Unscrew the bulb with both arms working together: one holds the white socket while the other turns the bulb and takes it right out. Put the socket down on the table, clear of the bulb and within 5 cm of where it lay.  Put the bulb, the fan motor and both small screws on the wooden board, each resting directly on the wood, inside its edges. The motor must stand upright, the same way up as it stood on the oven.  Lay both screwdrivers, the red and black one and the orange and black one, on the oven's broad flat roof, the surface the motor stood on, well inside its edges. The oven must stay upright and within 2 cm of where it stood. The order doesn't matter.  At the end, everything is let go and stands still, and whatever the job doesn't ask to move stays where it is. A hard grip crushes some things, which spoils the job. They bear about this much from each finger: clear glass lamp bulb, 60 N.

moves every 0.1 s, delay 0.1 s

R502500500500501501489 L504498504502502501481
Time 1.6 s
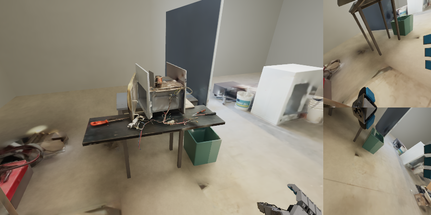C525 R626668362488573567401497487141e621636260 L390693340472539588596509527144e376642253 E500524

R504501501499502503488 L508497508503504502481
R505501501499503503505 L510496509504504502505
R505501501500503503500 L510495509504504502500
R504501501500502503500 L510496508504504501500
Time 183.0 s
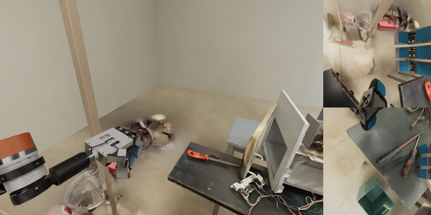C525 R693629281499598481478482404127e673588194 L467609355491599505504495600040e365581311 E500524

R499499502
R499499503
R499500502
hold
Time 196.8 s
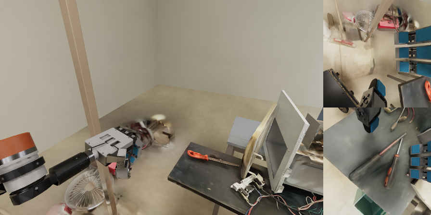C525 R682630293497599483470483406102e670593193 L467609355491599505504495600040e365581311 E500524

R502500493
R503500493
R502495497
R500490501
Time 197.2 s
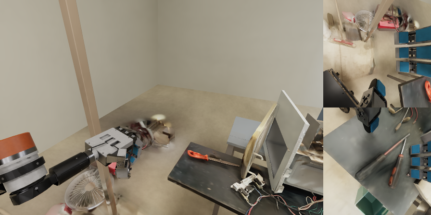C525 R683630291497599483470483406103e669593191 L467609355491599505504495600040e365581311 E500524

R502492501
R504497501
R504499501
R503499500
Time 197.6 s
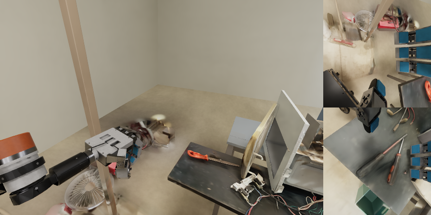C525 R684627291497599483470483406103e670591192 L467609355491599505504495600040e365581311 E500524

R503499500500500500496
R504499501
R503499501
R503500500
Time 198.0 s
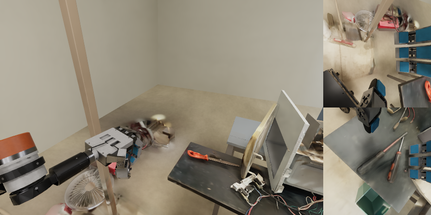C525 R686627291497599483470483406098e671591192 L467609355491599505504495600040e365581311 E500524

R503500500
R502499501
R501499501
R502500500
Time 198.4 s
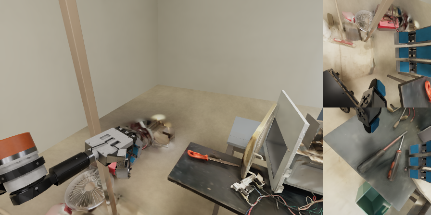C525 R687627291497599483470483406098e672591193 L467609355491599505504495600040e365581311 E500524

R502500500
R502499500
R502499500
R503500501
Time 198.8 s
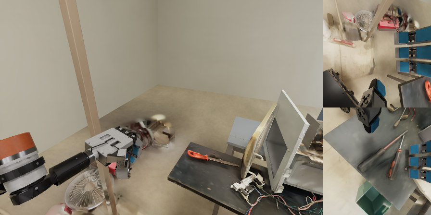C525 R687627291497598483470483406098e672590193 L467609355491599505504495600040e365581311 E500524

R503500501
R502500500
R502500500
hold
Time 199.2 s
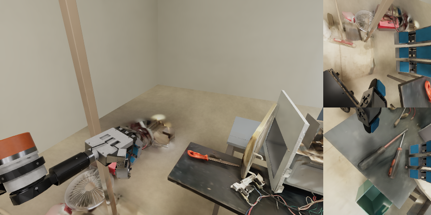C525 R688627291497599483470483406098e672590194 L467609355491599505504495600040e365581311 E500524

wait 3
R500500499
R500500497500501500500
R500500497
R500501497500501500500
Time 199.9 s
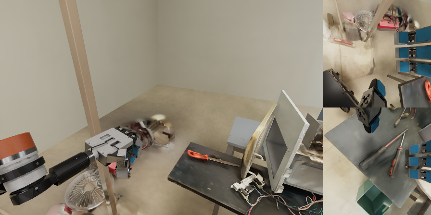C525 R689627291497599483469483406098e672590193 L467609355491599505504495600040e365581311 E500524

R500501498
R500500498500502500500
R500500498
R500501498
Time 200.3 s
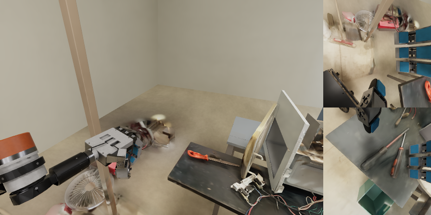C525 R689627290497599483467483407098e671591192 L467609355491599505504495600040e365581311 E500524

R500502499
R500502500
R500502500
R500502500
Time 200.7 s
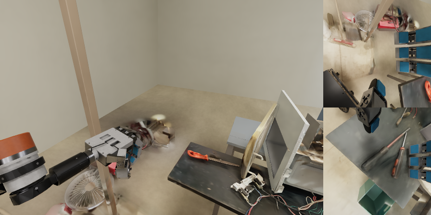C525 R689628290497599483467483407098e671591192 L467609355491599505504495600040e365581311 E500524

R500502500
R500502500
R500503499
R500503499
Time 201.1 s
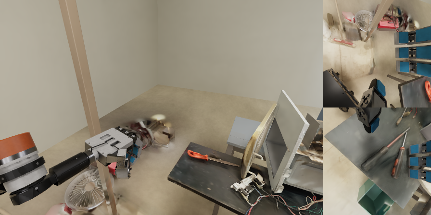C525 R689628290497599484467484407098e670592192 L467609355491599505504495600040e365581311 E500524

R500502500
R500502500
R500502499
R500502499
R500502499
R500502499
R500502499
R500502500
R500502500
R500502499
R500502499
R500502499
R500502499
R500498499
R501495499
R501496498499500500506
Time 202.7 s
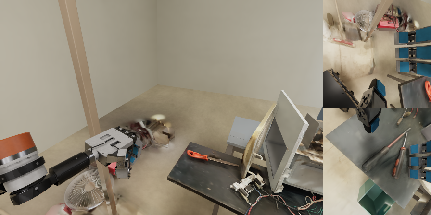C525 R689628290497599483467483407098e670592192 L467609355491599505504495600040e365581311 E500524

R501498497500500500506
R500500497
R500500498
R501500498
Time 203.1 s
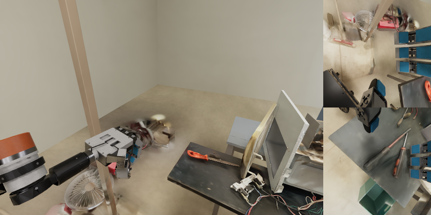C525 R689628289497599483467483407102e670591191 L467609355491599505504495600040e365581311 E500524

R501500498
R500500498500500500510
R500500497500500500510
R501500497500500500505
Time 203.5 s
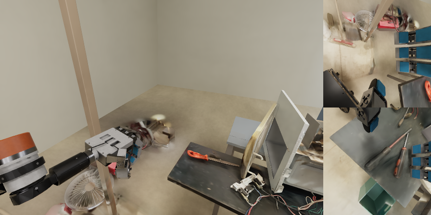C525 R689628288497599483467483407108e670591191 L467609355491599505504495600040e365581311 E500524

R501500497
R500500498
R500500498
R500500498
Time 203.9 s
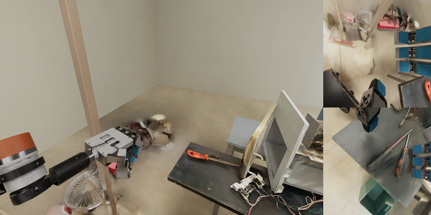C525 R689628287497599483467483407110e670591190 L467609355491599505504495600040e365581311 E500524

hold
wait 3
R500500500500501500500
R499501500500502500500
hold
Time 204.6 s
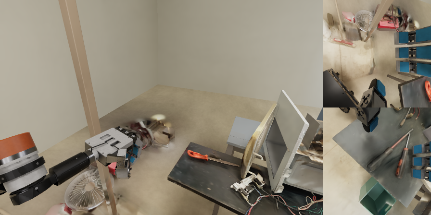C525 R689628286497599483466483407110e669591190 L467609355491599505504495600040e365581311 E500524

R499501501500502500500
R498501502500503500500
R498501501
hold
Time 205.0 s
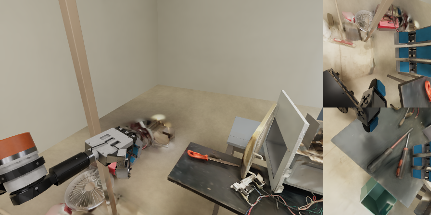C525 R688628287496599483464483408110e668592189 L467609355491599505504495600040e365581311 E500524

hold
hold
hold
hold
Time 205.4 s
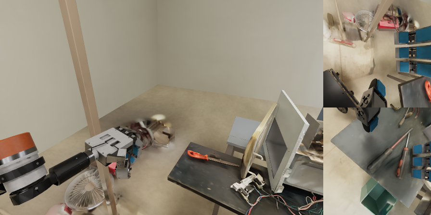C525 R688628287496599483464483408110e668592189 L467609355491599505504495600040e365581311 E500524

R501500499
hold
R500501500
R500502500
R500502500
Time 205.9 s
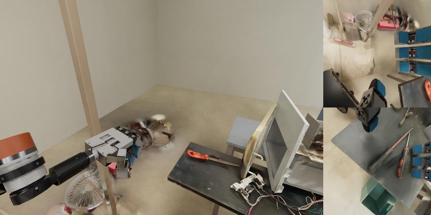C525 R689629287496599483464483408110e668592189 L467609355491599505504495600040e365581311 E500524

R500502500
R501502500
R501502500
hold
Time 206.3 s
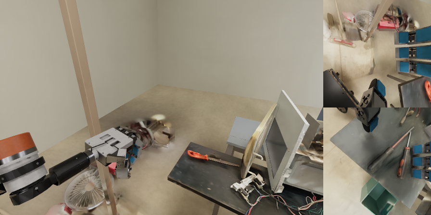C525 R689630287496599483464483408110e668592189 L467609355491599505504495600040e365581311 E500524

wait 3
R500500500500501500496
hold
R499499503500500500495
R499499505
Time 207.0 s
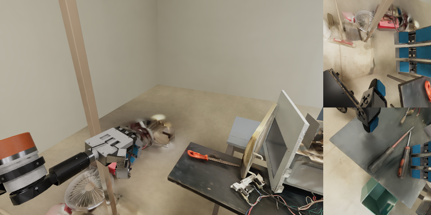C525 R689630287496599483463483409105e668593189 L467609355491599505504495600040e365581311 E500524

R499499506500500500495
R499499507
R499499507500500500496
R498500506
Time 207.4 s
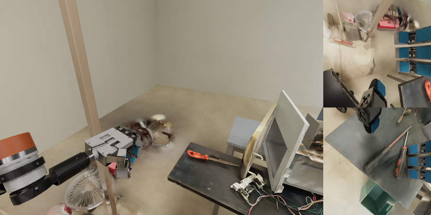C525 R688630290496599483464483408094e669593190 L467609355491599505504495600040e365581311 E500524

R498500506
R499500506
R499500506500501500495
R499500506500501500495
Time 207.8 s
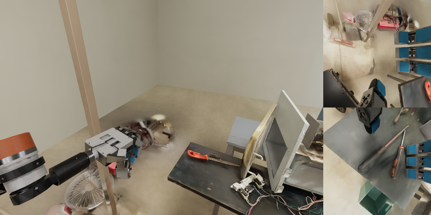C525 R688630292496599483463483409088e670593192 L467609355491599505504495600040e365581311 E500524

R498500506500500500495
R498500506500500500495
R499500506500500500495
R499501506
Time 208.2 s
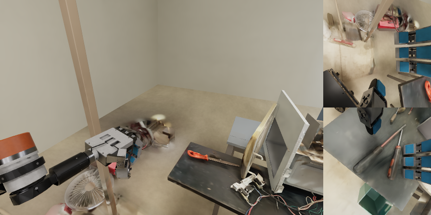C525 R687630295496598483463483409076e670593193 L467609355491599505504495600040e365581311 E500524

R499500504
R499500503500500500495
R499501503500500500495
R499500504
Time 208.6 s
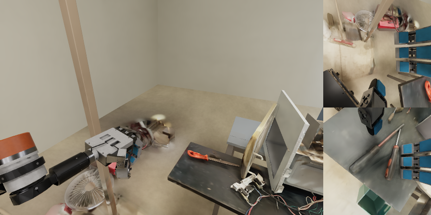C525 R687630296496598483464483408065e671593194 L467609355491599505504495600040e365581311 E500524

R499500504500501500496
R500501503
R499501502
R499500502
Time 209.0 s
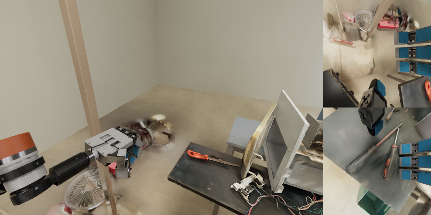C525 R687631298496598483463483409059e671593195 L467609355491599505504495600040e365581311 E500524

R500500503
R500501503
R499501502
R499500502
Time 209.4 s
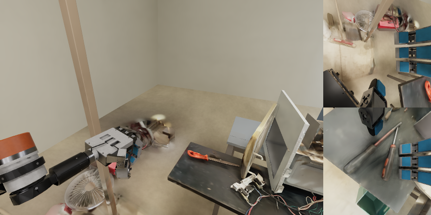C525 R687631299496598483463483409059e672594195 L467609355491599505504495600040e365581311 E500524

R499500502
R499501502500500500495
R499501502500500500495
R500501502
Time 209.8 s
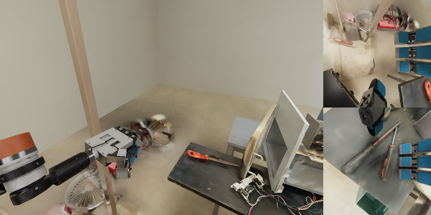C525 R686631299496599483463483409055e672594196 L467609355491599505504495600040e365581311 E500524

R500501503
R499501503
hold
hold
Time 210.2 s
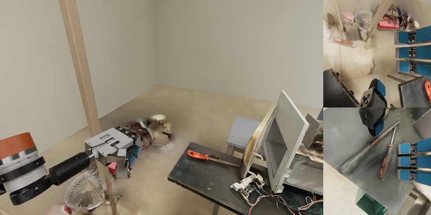C525 R686631300496599483463483409052e672594197 L467609355491599505504495600040e365581311 E500524

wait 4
R500499500
R500497500
R500496502500500500495
R499495504500500500495
R499495505
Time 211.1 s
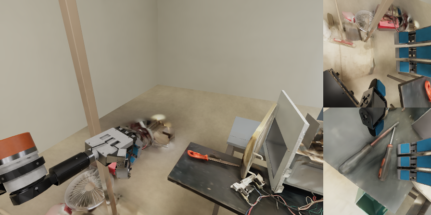C525 R686630301496598483463483409048e673594197 L467609355491599505504495600040e365581311 E500524

R500495506501499500500
R501495507502498500500
R501495507502498501500
R501496509502498501500
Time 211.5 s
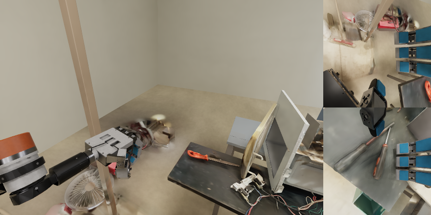C525 R686629303496599485465484408045e674593199 L467609355491599505504495600040e365581311 E500524

R501497511
R500497506
R500498505
R500500508
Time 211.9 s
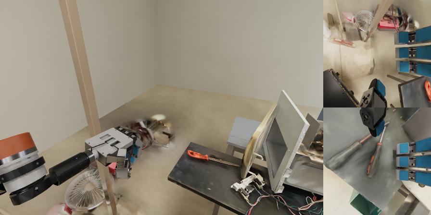C525 R686628307496599486467485407046e675594202 L467609355491599505504495600040e365581311 E500524

R500500509
R500499505
R500499504
R500499506
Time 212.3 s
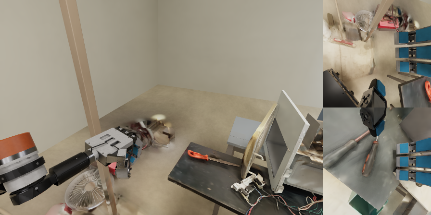C525 R687628309496599486467485407046e676594204 L467609355491599505504495600040e365581311 E500524

R500499506
R500500506
R499500504
R499499504
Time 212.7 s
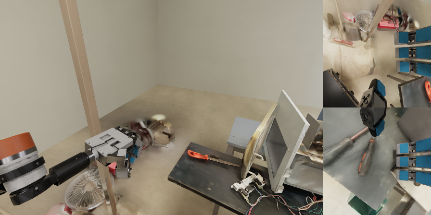C525 R687628312496599486467485407046e677594206 L467609355491599505504495600040e365581311 E500524

R500499504
R500499504
R500500504
R500500503
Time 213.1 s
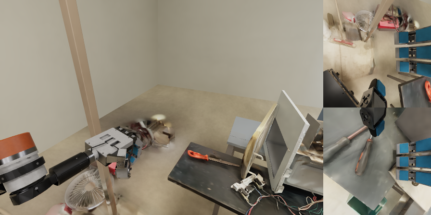C525 R687628313496599486467485407046e677594207 L467609355491599505504495600040e365581311 E500524

R500499503
R500499503
R500500502
R500500502
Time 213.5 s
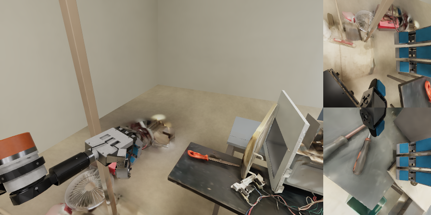C525 R687628314496599486467485407046e678594209 L467609355491599505504495600040e365581311 E500524

R500500503
R500500503
R499500502
R499500502
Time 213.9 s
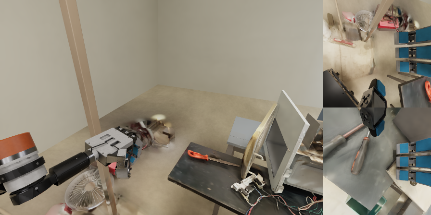C525 R687628315496599486467485407046e678594209 L467609355491599505504495600040e365581311 E500524

R500500503
R500500503
R500500502
hold
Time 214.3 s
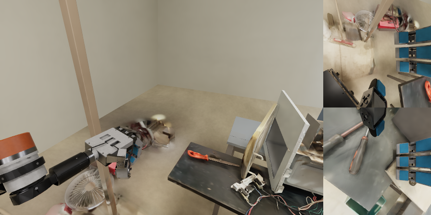C525 R687628316496599486467485407046e678594210 L467609355491599505504495600040e365581311 E500524

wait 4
R500501500
R501500497500500500507
R501497494500500500507
R501497492500500500511
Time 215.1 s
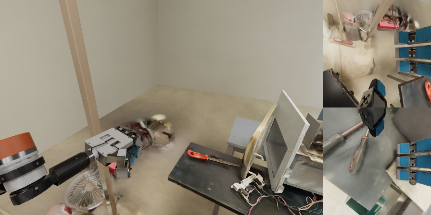C525 R687628316496599486467485407049e678594210 L467609355491599505504495600040e365581311 E500524

R502497492500500500509
R503497492500500500514
R502497491500500500511
R501499494500500500506
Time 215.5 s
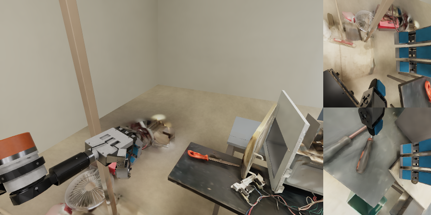C525 R688626312496599486467486407065e677593207 L467609355491599505504495600040e365581311 E500524

R501499495500500500511
R502498494500500500511
R502498494500500500505
R502498495500500500515
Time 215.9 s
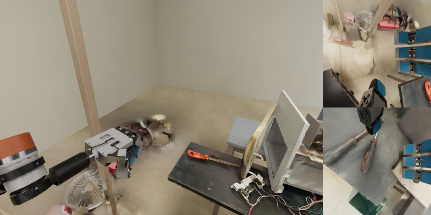C525 R688626310496599486467486407076e677593205 L467609355491599505504495600040e365581311 E500524

R501498495500500500515
R501499495500500500508
R501499495
R501498496
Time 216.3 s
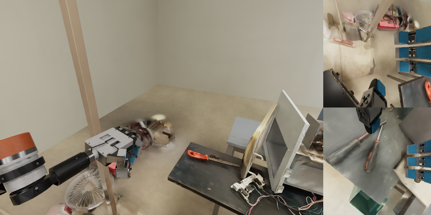C525 R689625308496599486467486407089e677592204 L467609355491599505504495600040e365581311 E500524

R501499496
R501500498
R500494501
R499488502
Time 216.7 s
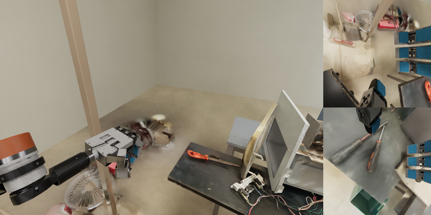C525 R689624307496599486467485407089e677591203 L467609355491599505504495600040e365581311 E500524

R500490502
R500496501
hold
hold
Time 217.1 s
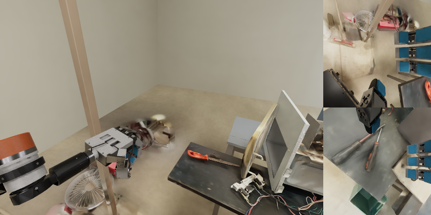C525 R689621307496599486467486407089e677590203 L467609355491599505504495600040e365581311 E500524

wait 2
R501499494
R502498488
R502498486
R501498486
R501498486
